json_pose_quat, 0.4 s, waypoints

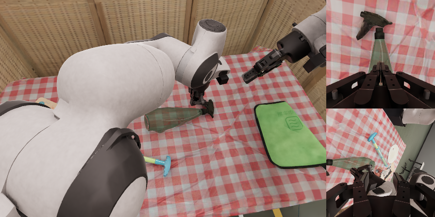R 521 -279 314, -21 78 -59, -43 47 78, 45. L 577 -150 122, -2 2 -100, -98 -20 1, 1. Camera 144 9 777, 53 -5 -85, -9 -100 1
{"right": {"position": [0.521, -0.279, 0.314], "rotation": [0.006, -0.247, 0.856, 0.455], "gripper": 0.045}, "left": {"position": [0.577, -0.150, 0.122], "rotation": [0.001, -0.775, 0.632, 0.012], "gripper": 0.001}}

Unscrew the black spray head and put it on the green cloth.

{"right": {"position": [0.521, -0.279, 0.315]}, "left": {"position": [0.577, -0.137, 0.114], "rotation": [0.029, -0.782, 0.621, 0.046], "gripper": 0.045}}
